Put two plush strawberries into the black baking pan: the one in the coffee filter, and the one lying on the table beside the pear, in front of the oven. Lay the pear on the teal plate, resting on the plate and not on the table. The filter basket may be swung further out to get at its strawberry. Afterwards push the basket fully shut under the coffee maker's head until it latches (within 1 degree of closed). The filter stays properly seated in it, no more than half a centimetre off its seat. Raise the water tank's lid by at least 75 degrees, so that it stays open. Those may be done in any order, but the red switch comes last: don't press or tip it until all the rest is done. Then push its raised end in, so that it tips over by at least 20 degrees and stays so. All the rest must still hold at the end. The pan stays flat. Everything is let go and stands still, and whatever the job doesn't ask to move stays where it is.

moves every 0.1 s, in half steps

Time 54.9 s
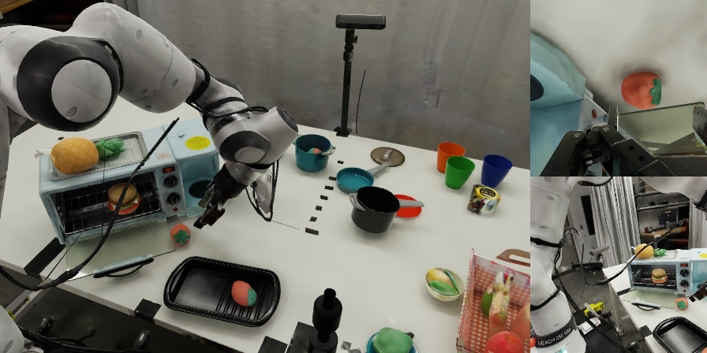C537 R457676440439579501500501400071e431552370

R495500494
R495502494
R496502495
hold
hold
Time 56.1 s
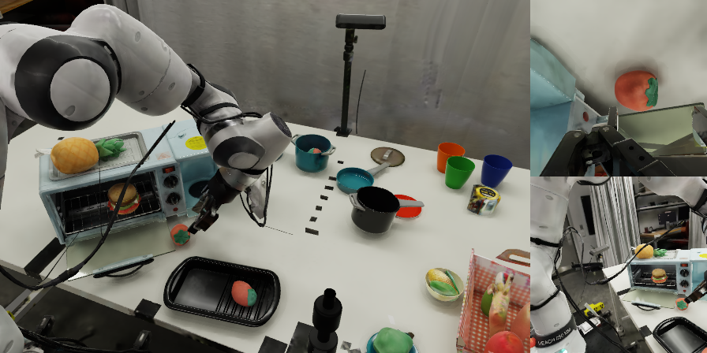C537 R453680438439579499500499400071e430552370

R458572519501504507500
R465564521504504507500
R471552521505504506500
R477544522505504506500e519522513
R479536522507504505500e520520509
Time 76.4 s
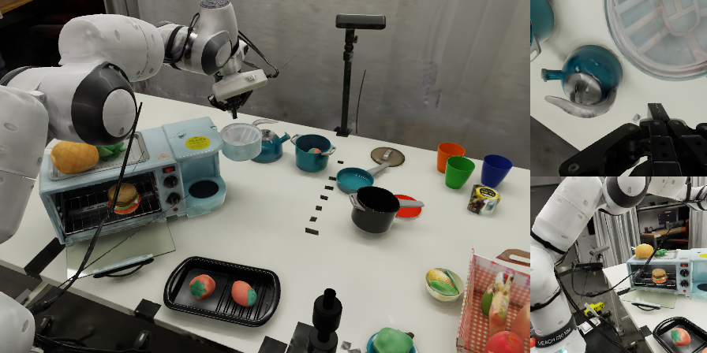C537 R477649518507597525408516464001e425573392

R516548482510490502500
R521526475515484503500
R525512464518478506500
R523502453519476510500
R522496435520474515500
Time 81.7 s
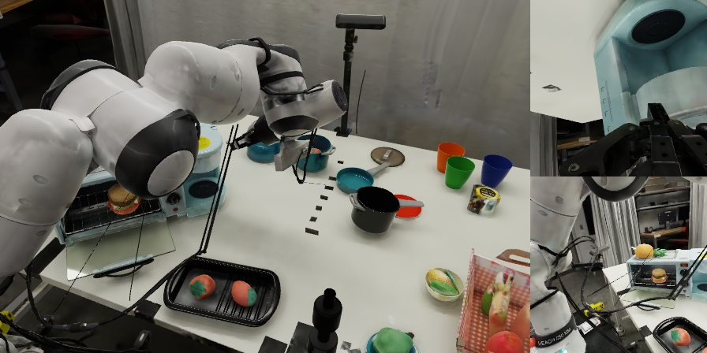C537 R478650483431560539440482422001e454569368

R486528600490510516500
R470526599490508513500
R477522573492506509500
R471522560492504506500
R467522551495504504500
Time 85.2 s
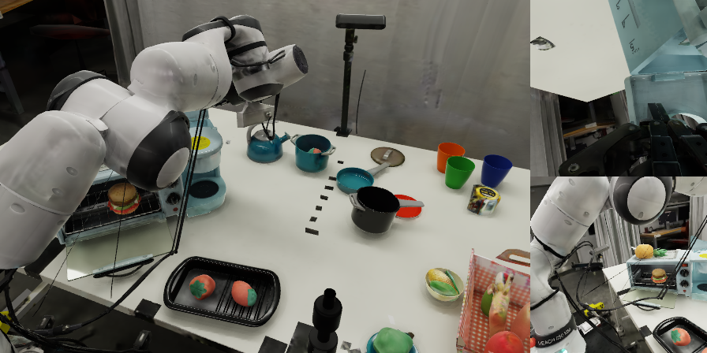C537 R455638512427556540439474425001e447578382

R516520507
R516504507
R515492509
R508488506
R504488505
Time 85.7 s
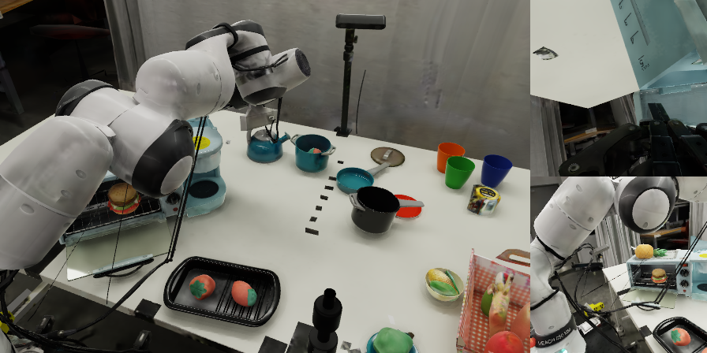C537 R457640512427557539439474425001e447582383

R501490504
R500492503
R498496501
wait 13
R516490479
R537482457
R556474436
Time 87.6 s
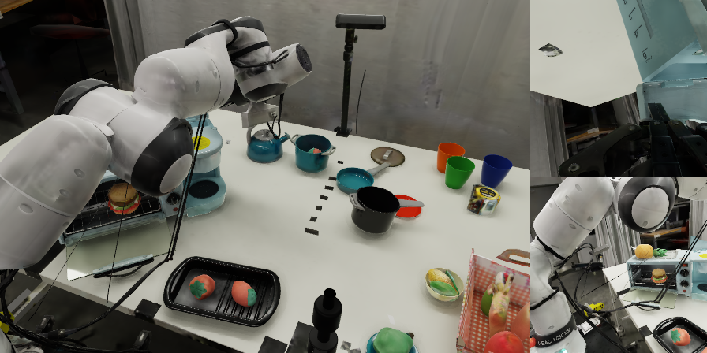C537 R459639513429558540438475425001e447582383

R549478437
R538480414497506500500
R521484400495510497500
R507488401496510495500
R487488389494518492500
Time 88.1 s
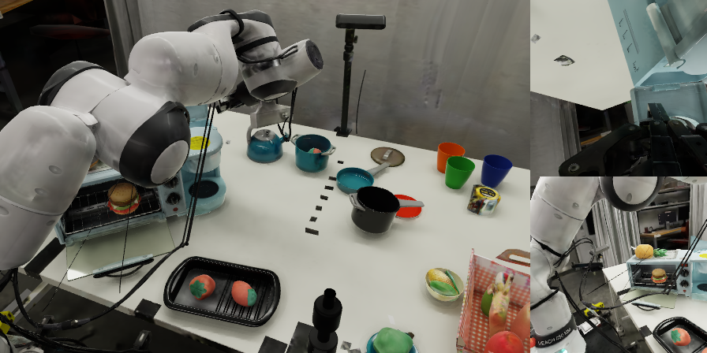C537 R467635504433561543433476430001e448572376

R470490382493524488500
R466496389493524488500
R458500379491526486500
R459500374491530486500
R463502385493526488500
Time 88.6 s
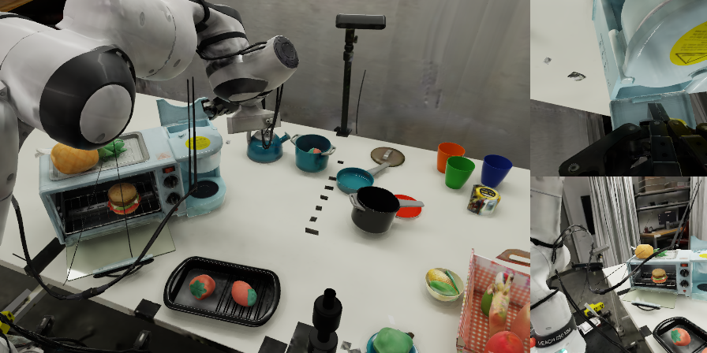C537 R464633491447568550420479444001e436550363

R462500381491528486500
R461498380491530486500
R465498394493528488500
R460498391490530488500
R455496392490534488500
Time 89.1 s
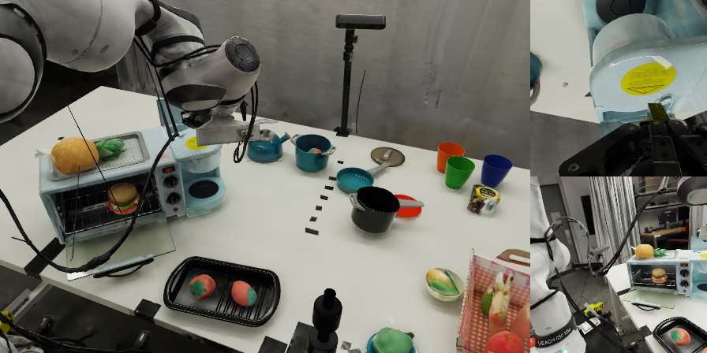C537 R459633473467576555408486464001e417536349

R457496406491530489500
R448500408491530486500
R445504411491530486500
R445508414493528488500
R455506433495518494500
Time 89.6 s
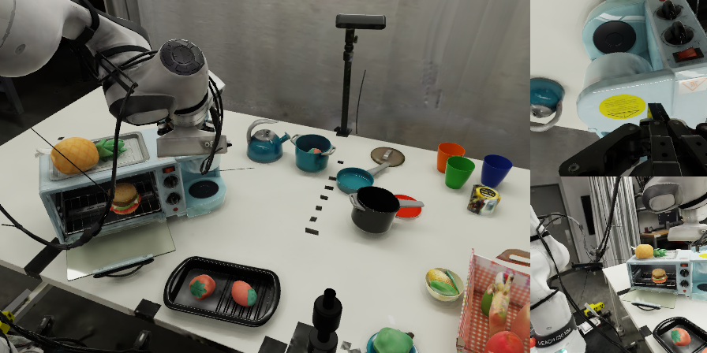C537 R452634459485582555402494483001e401531338

R460506442496516495500
R466506453496514495500
R467510460497514497500
R466510465496512498500
R469506469496510498500
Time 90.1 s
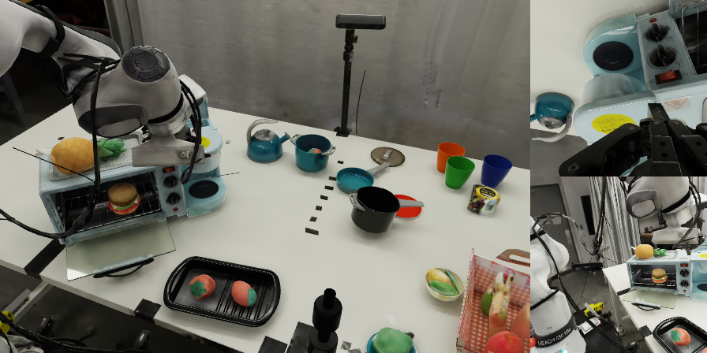C537 R448636452494584554400498492001e392530332

R472504472497508500500
R474502475499506498500
R474502475499506498500
R475502476499506498500
R475502479
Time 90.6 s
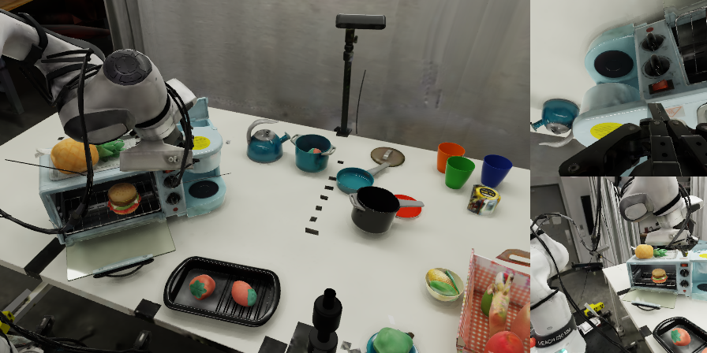C537 R445637449499585553400500497001e388531330

R479500484
R483498488
R485498491
R485498494
R486498493
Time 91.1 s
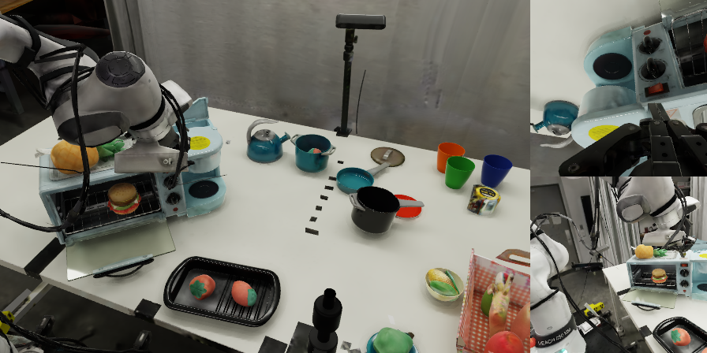C537 R444637448499585553400500498001e386531329

R491498495
R493498495
hold
hold
hold
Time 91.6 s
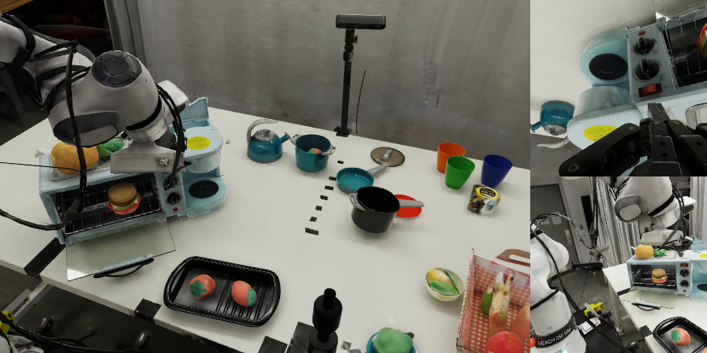C537 R442636447499585553400500498001e385531327

R504502502
R506502501
R504502502
hold
hold
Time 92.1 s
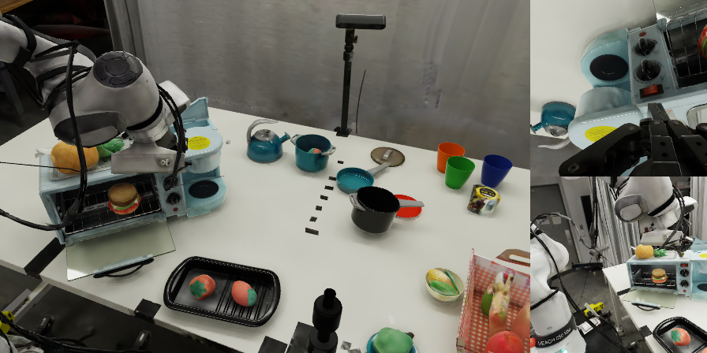C537 R443636447499585553400499498001e385531328

hold
hold
hold
hold
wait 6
R502524506
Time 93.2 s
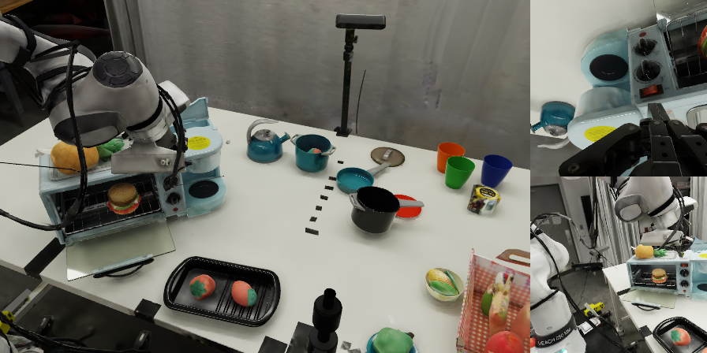C537 R443636447499585553400500498001e385531328

R503548510
R506572513
R507590515
R506576513
R498564520
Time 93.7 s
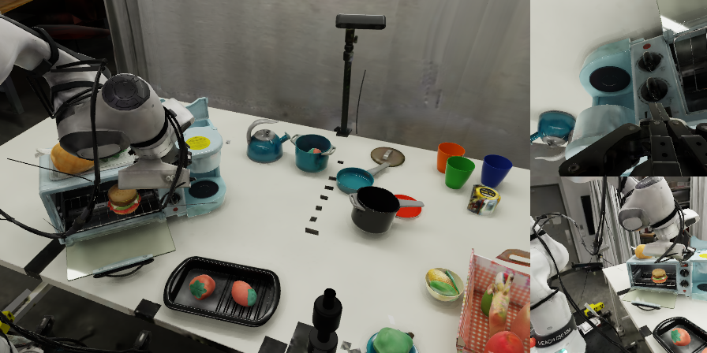C537 R444646447498584554400500497001e391531333

R490548526
R483534532
R478526531
R476518527
R478512523
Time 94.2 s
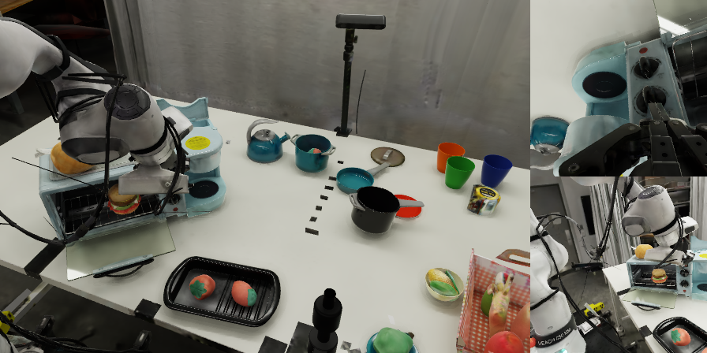C537 R442652450498585553400499497001e397531338

R478508521
R480506519
R484506515
R483506514
R480508514
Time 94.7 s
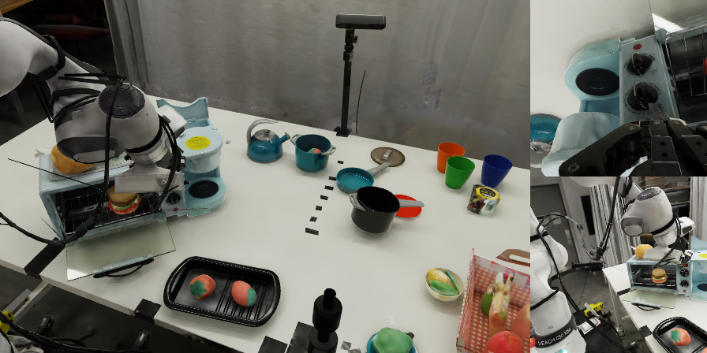C537 R439652452497585553400500495001e397531339

R483508511500506500500
R480508511498506501500
R479508509498506501500
R484508508498506501500
R488508507
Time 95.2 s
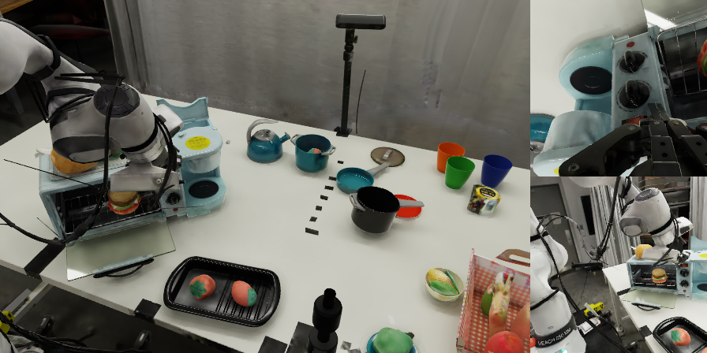C537 R436652452497584553400499496001e396531339

R491508505
R493508504
R494508505
R493508504
R494508502
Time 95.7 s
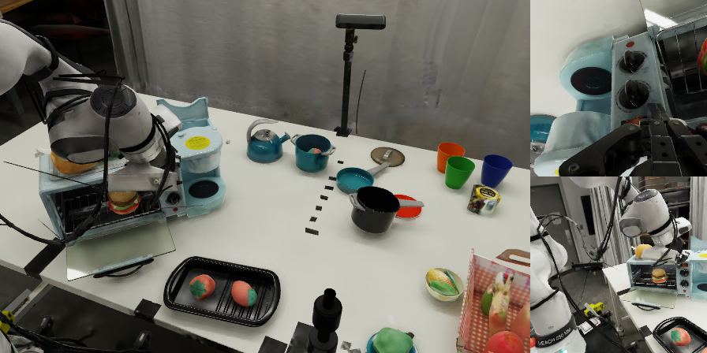C537 R436652453499584554400500498001e396531339

R494506502
R494504502
R494502502
R494502502
R494502502
R504486483
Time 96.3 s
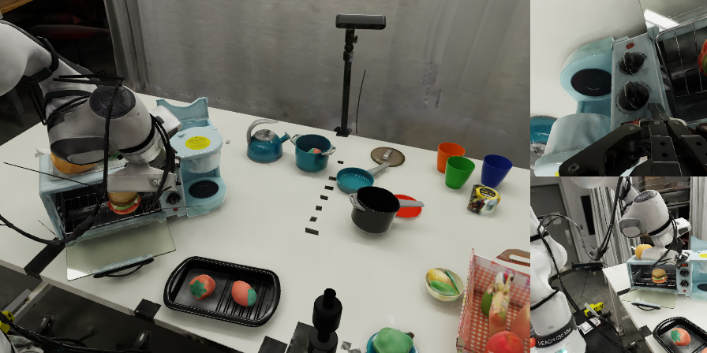C537 R436652453499585553400499499001e396531339

R515472462
R526438440489498499519
R538404420480498498519
R539388411476500496540
R535386407476502493540
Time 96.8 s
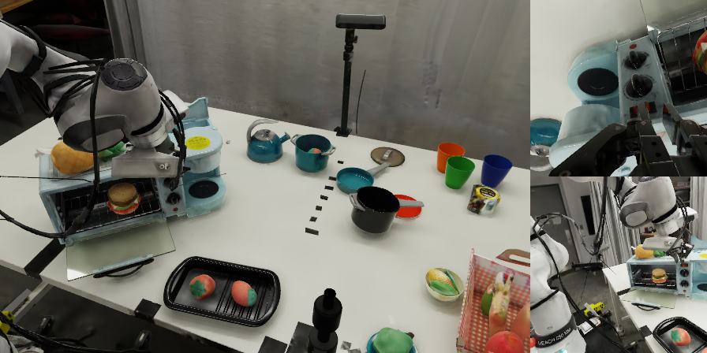C537 R439645449495588547400497497020e391531333

R528402415478504492540
R523420427481504492540
R518448446486502496540
R518470462492502496532
R517484470493502498519
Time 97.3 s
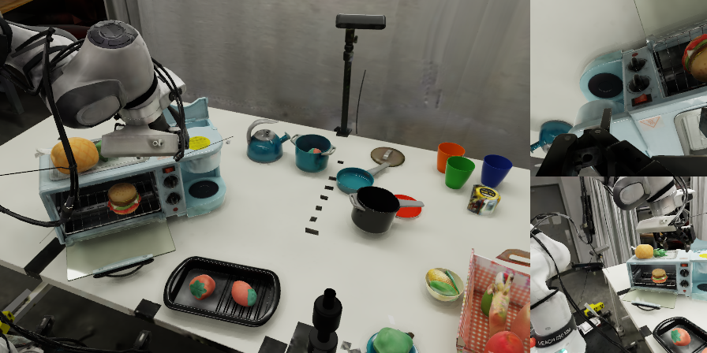C537 R441631441498592540400499498085e378532324

R517490473493502498507
R515490475495500497500
R515490477
R513488481
R507488486
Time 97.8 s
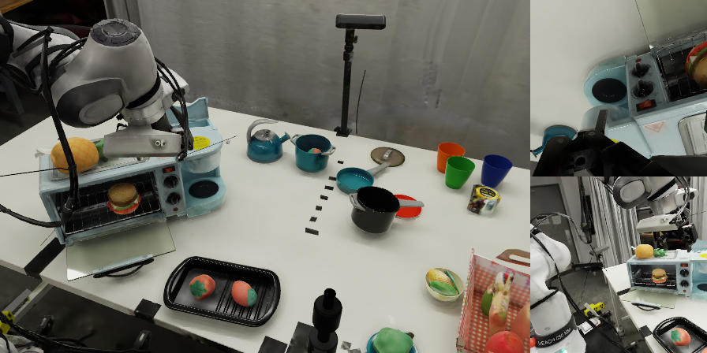C537 R443631439498593538400499498088e377533324

R502492490
R499496496
hold
R499506498
R499508498
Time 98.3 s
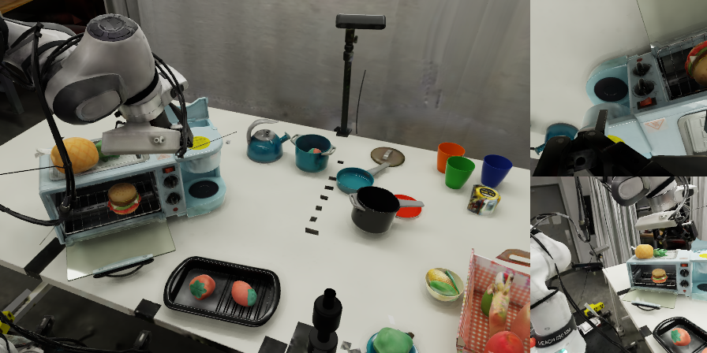C537 R443629438499593538400500498088e375533323

R499508498
R499508498
R499506498
R500504500
hold
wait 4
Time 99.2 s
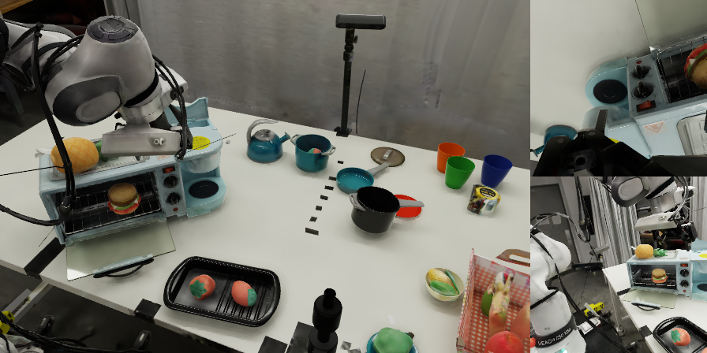C537 R443630437499593537400500498088e375533323

hold
hold
R502514509506504501482
R503528516510504500482
R501540520514506501465
R496550527517506504479
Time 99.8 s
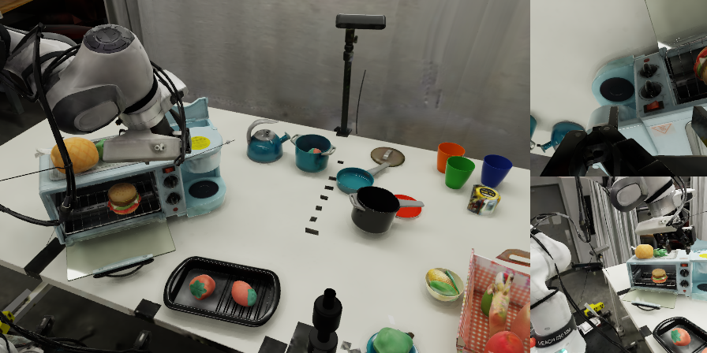C537 R445633438503591541400503500063e376533324

R494554531518506506465
R492554535519504508479
R492554535519504508464
R492554535518506509478
R494554533518506509466
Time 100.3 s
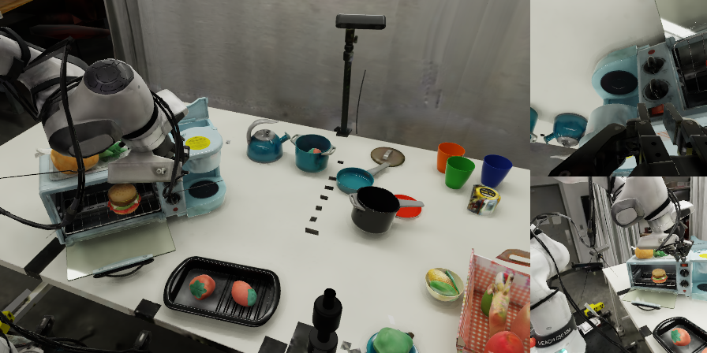C537 R445641442504586551400503503019e383531327

R494554533516506507480
R492552535511504507484
R489552540506504508500
R487546547504502507500
R486540553504502507500
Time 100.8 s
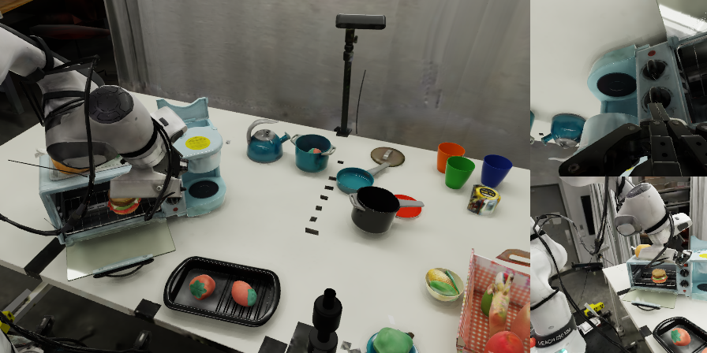C537 R443649445505583555400503504001e391530333

R490530547504502507500
R487526544504502507500
R483520542504504507500
R480514539502504506500
R476512537502502506500
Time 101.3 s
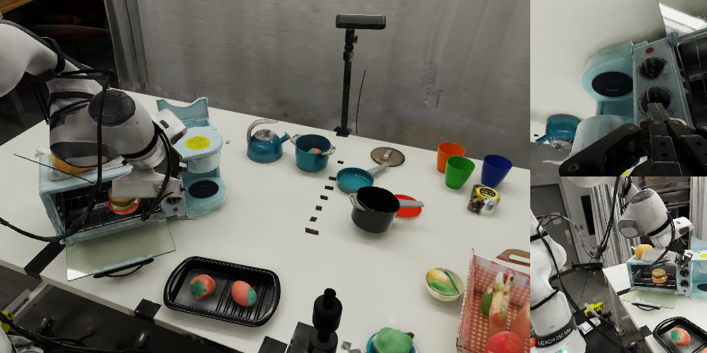C537 R442651449505583555400503504001e396531338

R477510535502504506500
R478508533502504509500
R479508535502506509500
R481508536502506509500
R483510532501506507500
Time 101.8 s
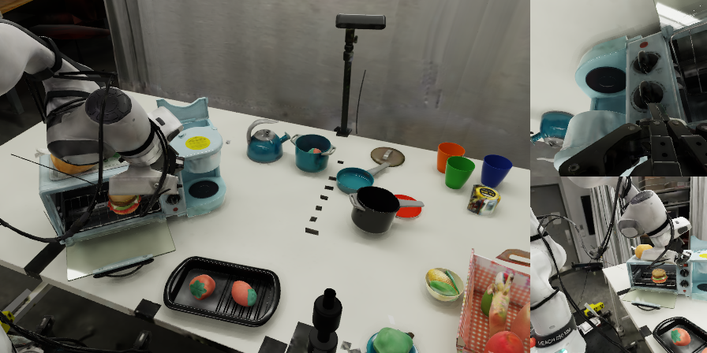C537 R440651451504583556400503503001e397531339

R487510529501506507500
R489512524501506507500
R492510522501504507500
R492510522501504507500
R491510520501504507500
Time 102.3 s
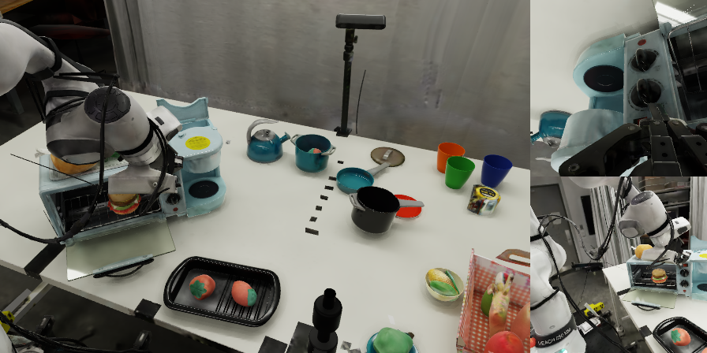C537 R439651452504583556400503504001e397531340

R492510519501504507500
R494506518499504506500
R497502518
R497498518
R497494518
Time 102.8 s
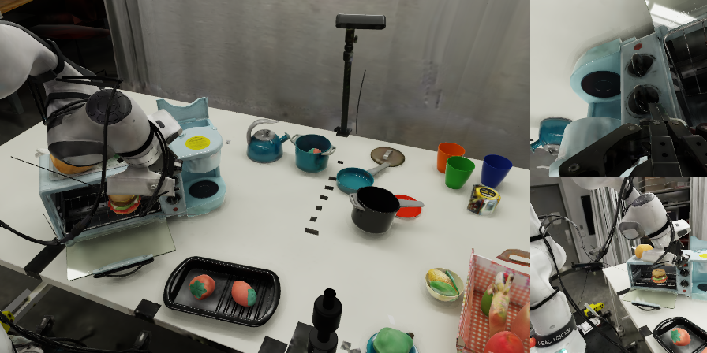C537 R438654453503584555400500506001e398531341

R498492517
R503492516
R506492511
R506492511
R506492511
R511480485
R516468463
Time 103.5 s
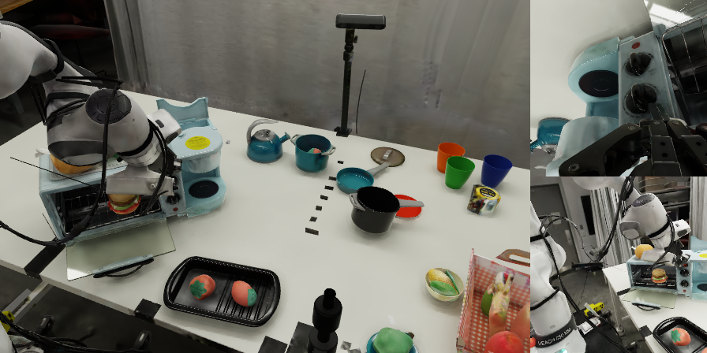C537 R438654453503584555400500506001e398531341

R519440448496494501519
R522432438492492499519
R527400413479490497519
R521394403476490496539
R516398394471494496533
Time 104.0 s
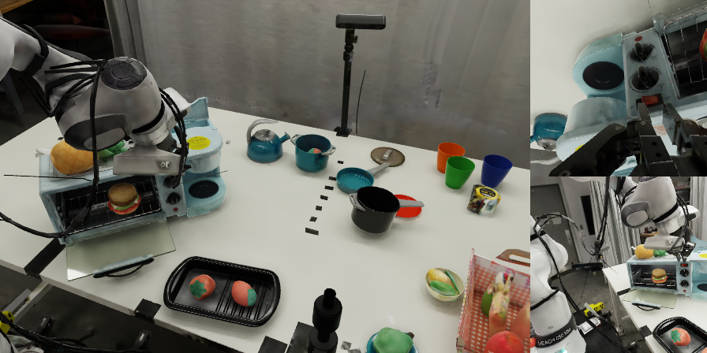C537 R441641450497588548400498498025e391531333

R516412399475498495540
R513430409475502495540
R510462427482502497540
R507486440487504497532
R507502448490504498519
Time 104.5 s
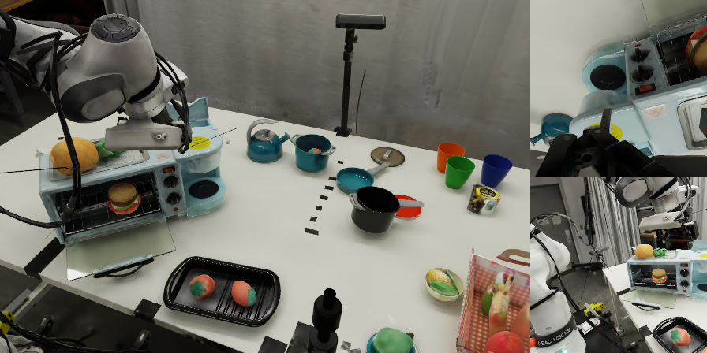C537 R442629444498591541400499497085e380532325

R506510451490504498506
R506510451490502498500
R505510452490502498500
R504506458493502498500
R501502466496502495500
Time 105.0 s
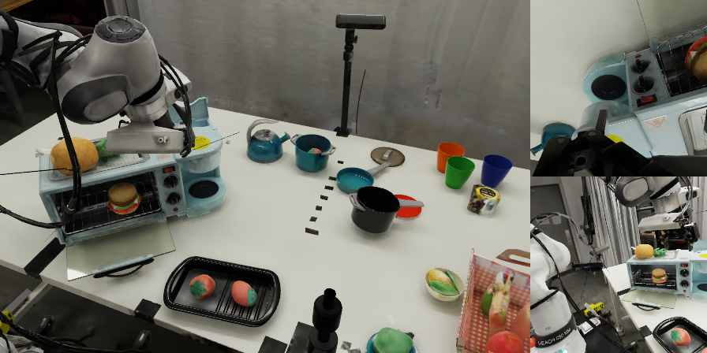C537 R443631440497592538400498498088e379532325

R498498476
R497496487
R496496495
hold
R499500506
